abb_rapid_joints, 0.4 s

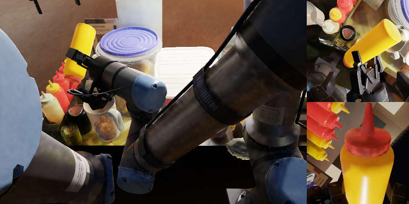R joints -5 -106 -131 51 55 -123, 336 232 325, 64 76 -9, -40 43 80, 57. L joints -78 -70 -85 -115 90 -24, 332 231 468, 0 0 -100, 57 -82 0, 87. Camera -170 -18 628, 72 4 -69, 2 -100 -3
T_ROB_R: MoveAbsJ [-5.2,-106.2,-130.7,50.5,55.2,-123.2], vmax, fine, tool0;
T_ROB_R: g_MoveTo 57.1;
T_ROB_L: MoveAbsJ [-78.3,-70.4,-84.8,-114.8,90.2,-24.3], vmax, fine, tool0;
T_ROB_L: g_MoveTo 87.2;

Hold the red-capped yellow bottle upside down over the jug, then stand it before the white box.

T_ROB_R: MoveAbsJ [-5.3,-106.2,-130.8,50.4,55.2,-171.4], vmax, fine, tool0;
T_ROB_R: g_MoveTo 16.7;
T_ROB_L: MoveAbsJ [-78.3,-70.8,-83.7,-115.5,90.2,-24.3], vmax, fine, tool0;
T_ROB_L: g_MoveTo 87.5;
